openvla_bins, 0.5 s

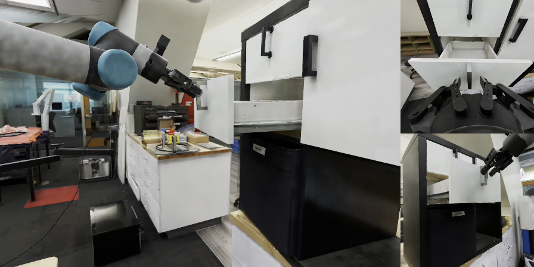R -17 -123 645, 84 45 30, 29 9 -95, 52. Camera 484, 2 -99 -14

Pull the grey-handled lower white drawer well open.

115 114 122 128 128 128 255
